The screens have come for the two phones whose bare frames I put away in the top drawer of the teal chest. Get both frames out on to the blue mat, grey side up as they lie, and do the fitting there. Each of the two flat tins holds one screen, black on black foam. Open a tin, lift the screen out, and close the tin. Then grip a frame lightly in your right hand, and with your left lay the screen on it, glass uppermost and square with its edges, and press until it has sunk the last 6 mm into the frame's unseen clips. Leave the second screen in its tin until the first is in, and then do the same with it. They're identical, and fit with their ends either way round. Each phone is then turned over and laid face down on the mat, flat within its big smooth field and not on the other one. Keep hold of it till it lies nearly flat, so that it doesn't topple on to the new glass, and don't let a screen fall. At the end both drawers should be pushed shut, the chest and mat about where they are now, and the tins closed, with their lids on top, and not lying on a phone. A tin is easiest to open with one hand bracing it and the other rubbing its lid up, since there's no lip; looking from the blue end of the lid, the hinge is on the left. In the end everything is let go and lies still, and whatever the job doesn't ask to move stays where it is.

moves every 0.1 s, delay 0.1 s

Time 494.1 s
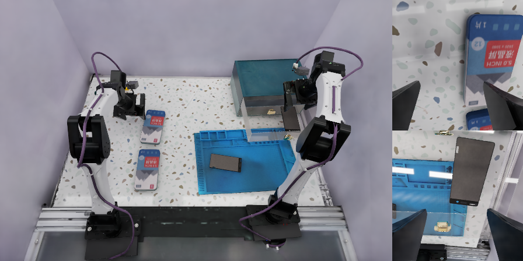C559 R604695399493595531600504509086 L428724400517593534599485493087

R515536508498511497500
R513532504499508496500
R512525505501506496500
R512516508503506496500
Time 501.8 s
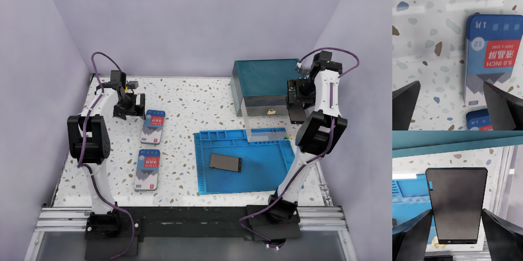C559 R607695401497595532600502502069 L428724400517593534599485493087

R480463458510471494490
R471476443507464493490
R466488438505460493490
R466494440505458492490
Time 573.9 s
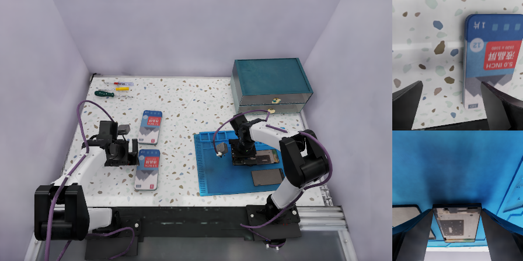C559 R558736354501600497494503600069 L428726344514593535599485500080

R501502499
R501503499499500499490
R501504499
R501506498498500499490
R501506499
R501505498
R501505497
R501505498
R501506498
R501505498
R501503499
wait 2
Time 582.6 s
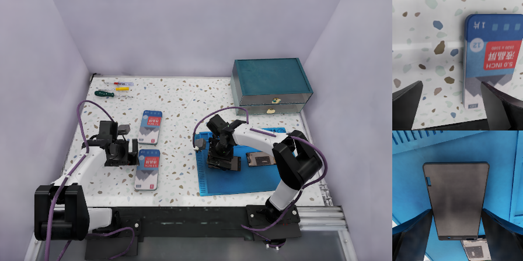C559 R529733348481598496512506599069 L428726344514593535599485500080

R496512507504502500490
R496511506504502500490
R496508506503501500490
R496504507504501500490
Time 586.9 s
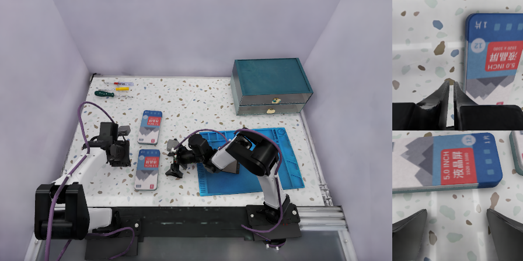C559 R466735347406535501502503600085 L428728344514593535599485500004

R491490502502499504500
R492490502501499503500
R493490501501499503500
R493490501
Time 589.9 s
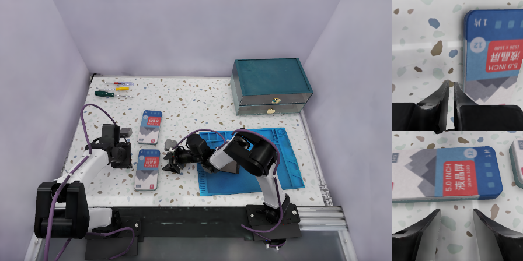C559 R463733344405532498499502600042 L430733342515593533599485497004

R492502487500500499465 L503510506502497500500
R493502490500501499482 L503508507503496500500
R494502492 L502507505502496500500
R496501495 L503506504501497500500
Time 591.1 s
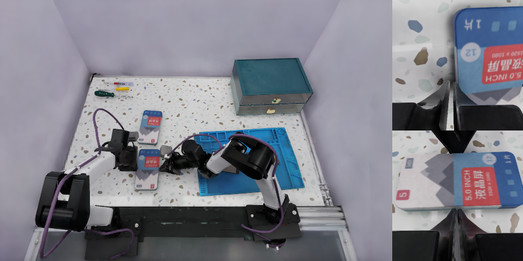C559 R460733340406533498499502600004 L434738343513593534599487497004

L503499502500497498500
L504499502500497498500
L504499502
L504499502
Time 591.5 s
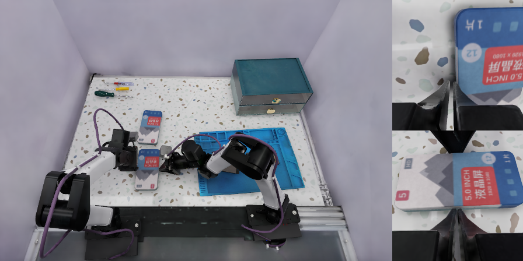C559 R460733340406533498499502600004 L434738343513593534599487500003

L504499502
L504499502
L504499502
L504497500
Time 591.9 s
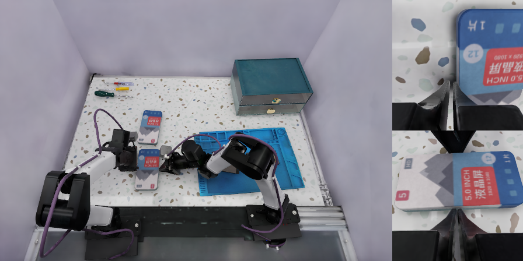C559 R460733340406533498499502600004 L434738343512593534599487501003

L504496499500501499500
L504494498499501499505
L503491497499500500505
L504488498499500501500
L504484498
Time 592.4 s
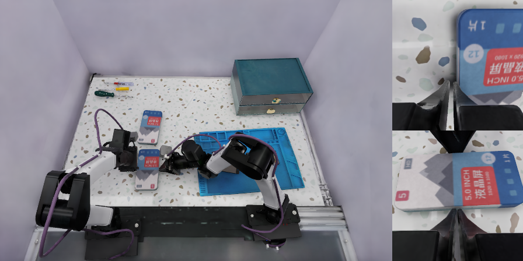C559 R460733340406533498499502600004 L433738342510594533599489502004

L502481500500500502500
L501479500500499503500
L501477501501499506500
L501477502501499508500
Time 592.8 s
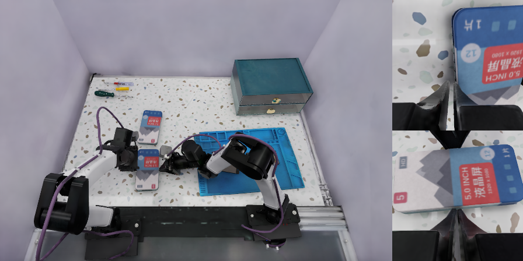C559 R460734340406533498499502600004 L434735341506594532600493502004

L505475505502500508500
L509474508504502506500
L508479508504502503500
L507484507503501500500
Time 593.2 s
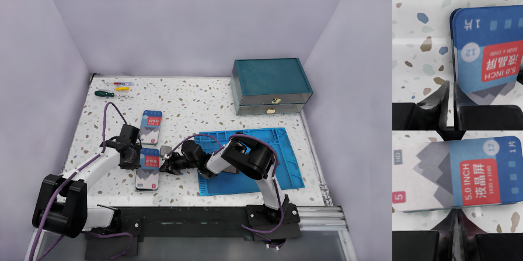C559 R460734340406534498499503600004 L435730342498595533600502499004

R499498500 L505488506503500498500
R499498500 L505490506503500497500
R499498500 L505491506503500498500
R499498500 L505490506503500498500
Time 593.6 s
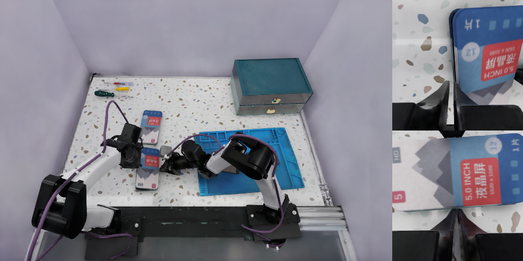C559 R460734340406534498499503600004 L435729342498595533600503500004

R499498500 L505491506503500498500
R499498500 L504493505503500498500
R499497500 L503496503
R499497500 L502497503
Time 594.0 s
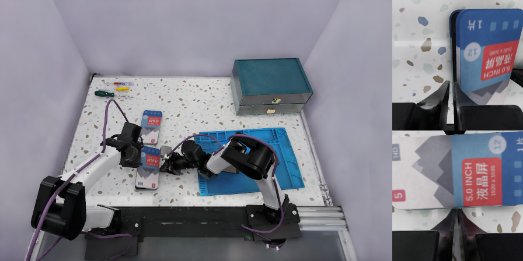C559 R460734340406534498499503600004 L436727343498594534600502500004

R499497500 L502498503
R499497500 L502498502
R499497500 L502499502
R499497500 L502499502
R499498501 L501499502
R499498500 L501499501
R502497500 L506499498499502496500
R505497500 L510499495497503493500
R508497500501499500500 L515494496498503486500
R509497500 L519488497498503480500
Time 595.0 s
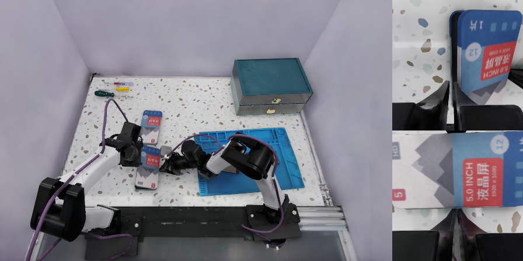C559 R460734340406534498499503600004 L437726343500594535600500500004

R511495500 L521485499499501476500
R512493501 L522484501499499475500
R515493501 L518488500499498481500
R520501502499501496500 L510491500499495488500
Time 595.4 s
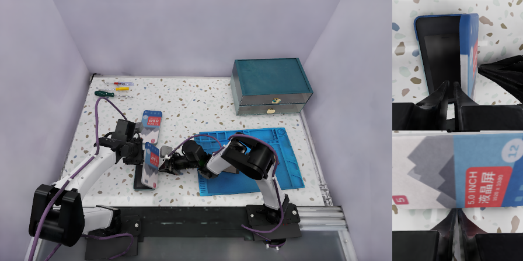C559 R459729339404528496496499600004 L446721344526590536596473498005

R525511502497502492500 L507494500499496496500
R527518502496503490500 L507496499499497501500
R526521501495503490500 L505499498499499505500
R526522503495504489500 L504502497498500507500
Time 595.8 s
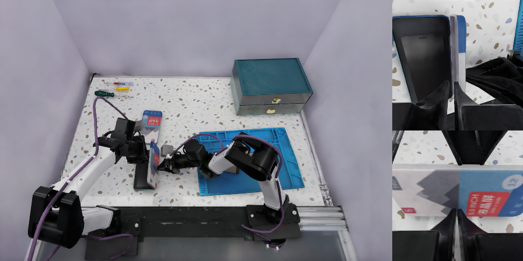C559 R459726338403525495494498600004 L453718344534587536593464498005

R524522504496504490500 L494506498498498508500
R523521504496504490500 L487508499498497509500
R522522504496504490500 L482511499498496510500
R522521505496504490500 L481511499498496510500
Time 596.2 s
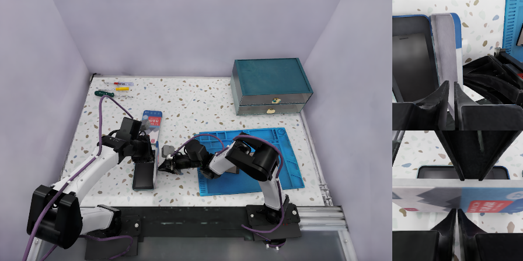C559 R461726338403525495495498600004 L456716344536586536593463497005

R520520504496504490500 L481511499498497510500
R515518502496503491500 L481511499498497510500
R510517499496502492500 L482510498498497509500
R506515498497501493500 L485508498498498508500
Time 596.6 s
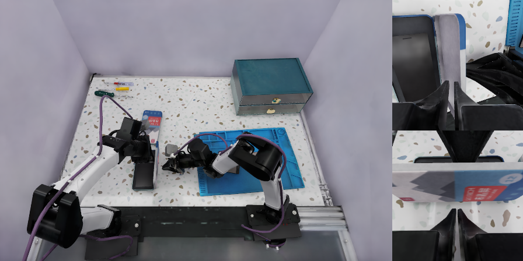C559 R464728339404529497497500600004 L455718344532588536594466499005

R505512498497501495500 L488506498499499506500
R503508499498500497500 L493504498499500504500
R501504500 L496502499
L498501499
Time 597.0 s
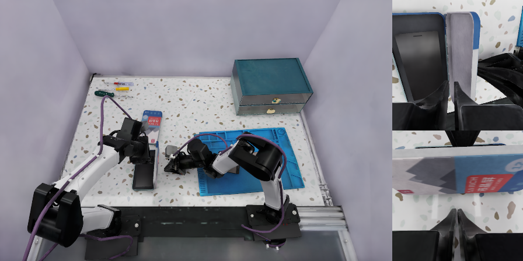C559 R466731339406534497498502600004 L452719343527590535596471500005

hold
hold
hold
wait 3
R499493499499498499500 L499500500500497504540
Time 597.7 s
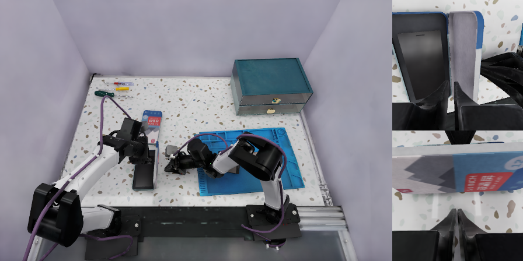C559 R466731339406534497498502600004 L452719343527590535596472500005

R499486499498496497500 L497501500499494509540
R502473501499496499500 L500499504501496513540
R503458505502497503500 L505495508503499515531
R502460504503498504500 L493492518510495514526
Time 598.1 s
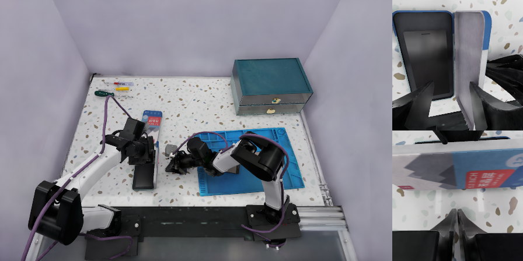C559 R467728340407536495497504600004 L452719343518592535598481500062

R500473502502498503500 L477492525517489514512
R499489498 L470499515525486513500
R498496497 L474504502532487512500
R497495499 L485510490533492508500
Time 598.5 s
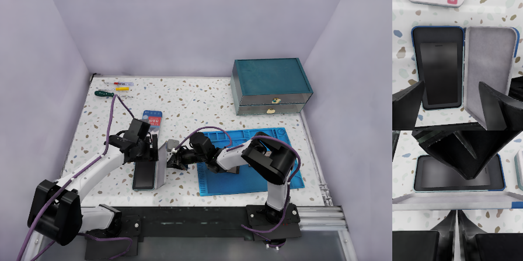C559 R468723340406534495496503600004 L445720345503587549600494505074

R497494499 L499509489533496505500
R497493500 L504512497526497502500
R497493500 L503518500518497501500
R497494500 L499516505512495500500
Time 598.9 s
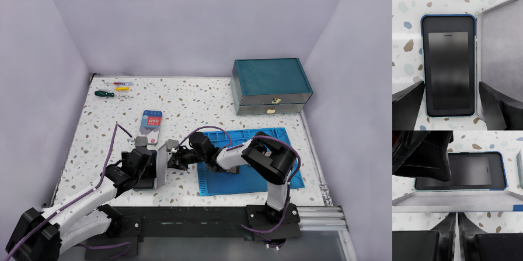C559 R468723340406535494495503600004 L445727338500574568600499500074

R498495500 L499515506508495499500
R499496500 L500510506506496499500
R500496500 L501508505505497498500
R500497500 L501506503504497499500
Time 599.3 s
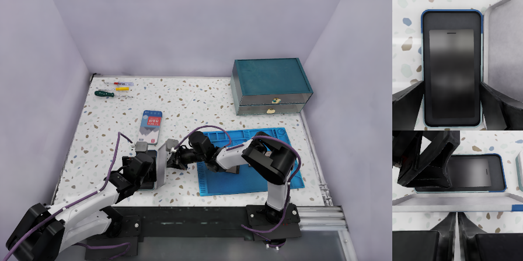C559 R467722340406534494495503600004 L444732338498572569600501502074

L501505502504498499500
L501503502503498499500
L501501502504498499500
L500501502503498499500
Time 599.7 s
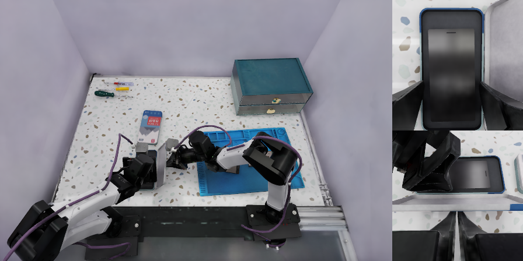C559 R467721340406533494495502600004 L444733339498572570600500502074

L500500502503498499500
L500501501503498499500
L500501501503498499500
L500501501502498499500
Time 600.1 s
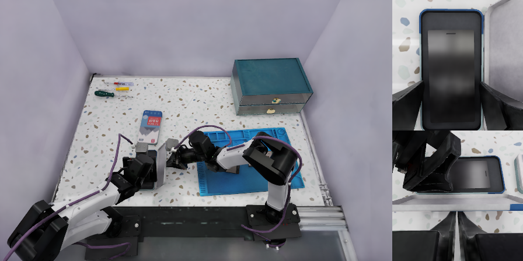C559 R467721340406533494495502600004 L444733339498571570600500503074

hold
L501498502
hold
hold
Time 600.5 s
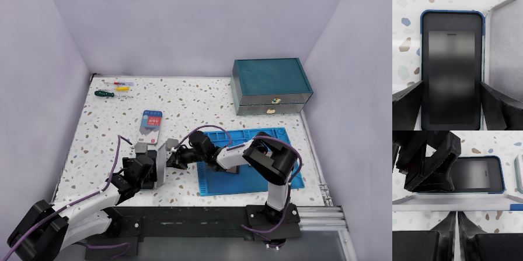C559 R467721340406533494495502600004 L444733339498570571600499504074

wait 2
L500501499
L501503498499500501500
L501504497
L501505497498500501500
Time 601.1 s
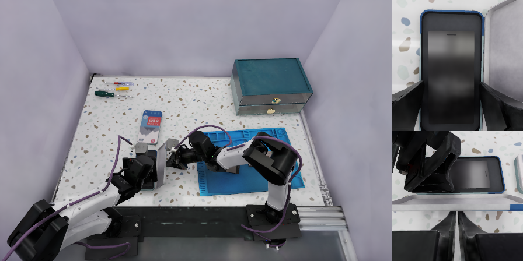C559 R467721340406533494495502600004 L444734339497570571600500504074

L500505497
L500505497498500500500
L500505497498500500500
L500505497497500501500
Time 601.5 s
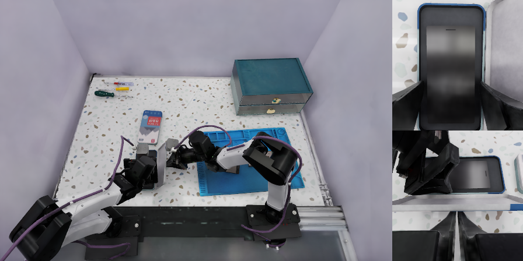C559 R467721340406533494495502600004 L444735338497572570600501504074

L500505497
L500503498
L500503497
L500503497
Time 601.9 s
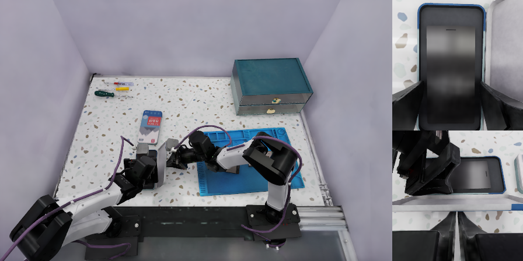C559 R467721340406533494495502600004 L444735338496571570600500505074

L499503497
L500503497
L500503497
L499503497
L499503497498501501482
L499503497498501500482
L499503496498501501487
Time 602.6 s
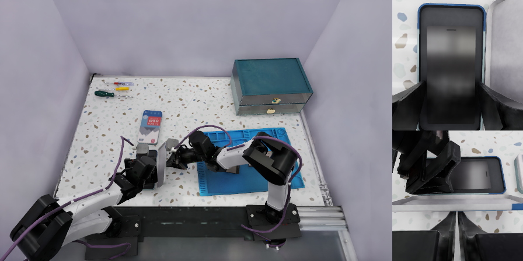C559 R467721340406533494495502600004 L445735338496571570600500505068

L499503496498502501489
L499502496498502501489
L499502496498501501489
L498490499
L497478502499501500490
L491466504
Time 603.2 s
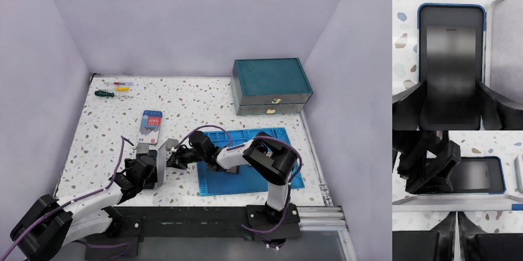C559 R467721340406533494495502600004 L444734337496573568600501504068

L487455509501502499490
L490462511503502499490
L481471508502504500490
L472480504501507501490
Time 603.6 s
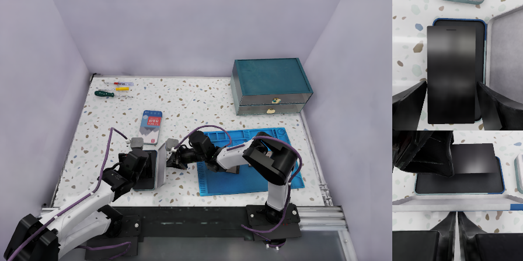C559 R467721340406533494495502600004 L441724339498572569600499503068

L462480504501507501490
R495494500 L461479505503511500490
R491486501 L466480504504516500490
R484480501 L469484504503521500490
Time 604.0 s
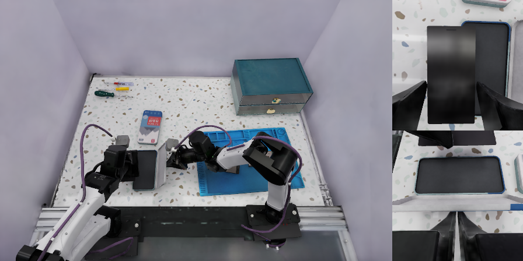C559 R467721340406534494495502600004 L425721338497574567600499505068

R478474503 L472485503504524500490
R469474502 L476483506506526500490
R465480500 L479482508508526500490
R460492499 L491483510508523501490
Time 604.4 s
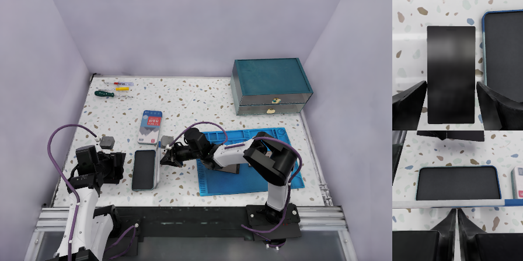C559 R460714341405531494493500600004 L413721336506576564600497493068

R458506499497502498500 L499483512509518501490
R461521499496502496500 L505483513509514502490
R468525499496503496500 L503483513509509502490
R474520501497503497500 L500483513508505502490
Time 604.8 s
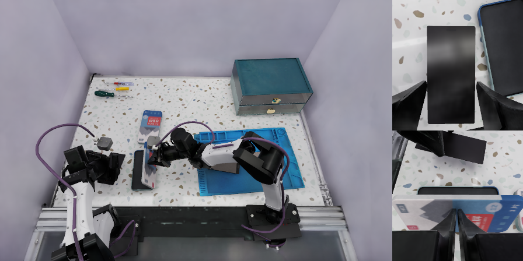C559 R449718340406532492492500600004 L413721336515576563598497481068

R480511502498503498500 L499484512508503502490
R482507503 L498486511507502501490
R485505502 L498490508505501501490
R487507501 L498494506504500501490
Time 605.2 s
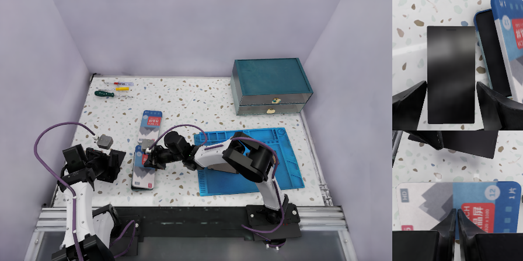C559 R445723340406535493493501600004 L414718338517573566597498478068

R488507501 L498497504
R487504501 L498499502
R486502502500502503500
R485501502500502503500
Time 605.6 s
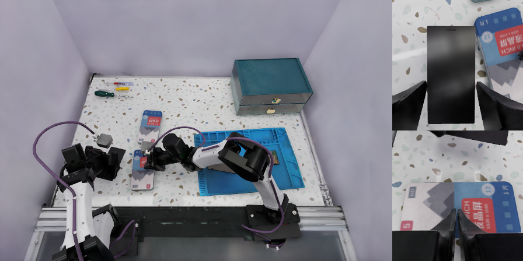C559 R444727340407536493493502600004 L413717339516571569597500477068

R486500502500502503500 L500502499
R487497502500502502500 L500502498
R489494502 L500503498
R489493502 L501502498
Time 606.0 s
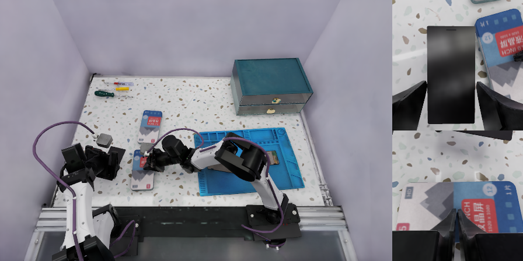C559 R443729340407536493493502600004 L413717340516571569597500477068

R490493501 L501503498
R490494501 L500503498
R492495501 L500503498
R496499501 L500503498
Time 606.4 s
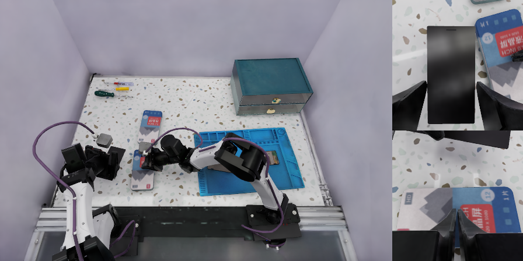C559 R441727340406534494494501600004 L413716340516571569597500477068

R499502501 L501503498
L500503498
L500503498
L500503499
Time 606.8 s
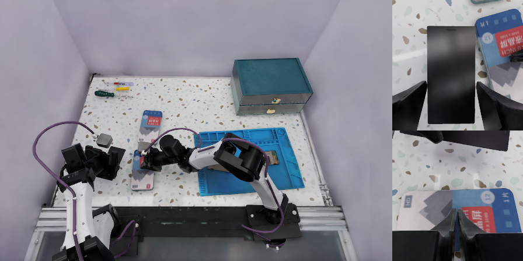C559 R441727340406534495495502600004 L413717339516571569597500477068

L500502499
hold
hold
hold
R508483498500498501540
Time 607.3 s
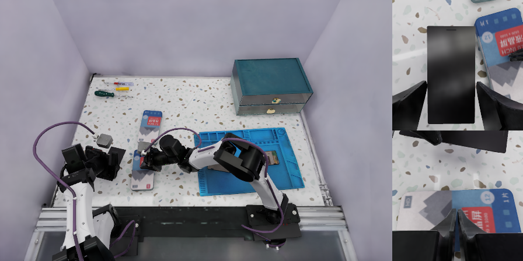C559 R441727340406534495495502600004 L413717339516571569597500477068

R515467496501496502540
R538465498501496502540 L501499502
R560465499501497501540 L501498504501501501490
R576480505501498499538 L524498510502512501490
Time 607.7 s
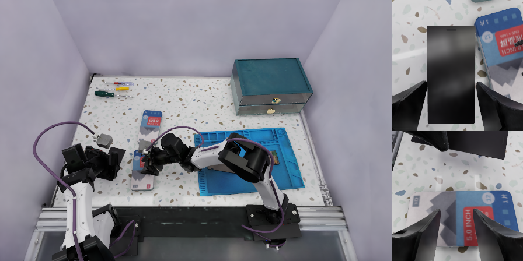C559 R447720339406532493493502600063 L413717339516572568598499478068

R579495510501500498522 L548497515504523501490
R578508509500499496500 L569497518505533501490
R577514505500498496500 L573497518505536501490
R576511504500498496500 L571499517504535501490
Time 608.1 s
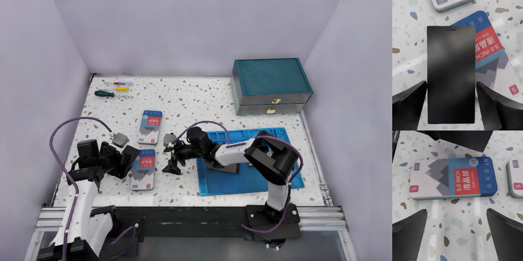C559 R471719345406535497498503600085 L432718343536571561586500449068

R576509502500497497500 L571498517504535500490
R577510498500497496500 L572493519506536500490
R577513492499496496500 L573486522509537499490
R579517484497495495500 L575484522509539497490
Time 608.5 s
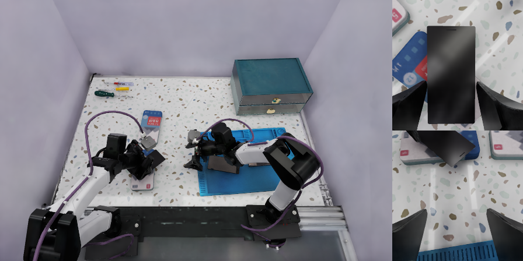C559 R493720350407537502503502600085 L453724343553576538563495422068

R579519477496494495500 L577485519508540496490
R578519469495494496500 L576487516507541496490
R576519462495493497500 L576490511505542496490
R573515463496494498500 L576489512505541495490
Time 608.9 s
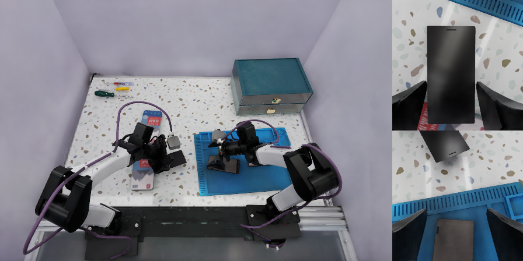C559 R517723351409540506507500600085 L475725349564575517530496405068

R569510467498496500500 L576490512504539495490
R562509479498501502500 L574490512504533495490
R554506491498504504500 L571491511504527495490
R533506493497503505500 L555492502502519496490
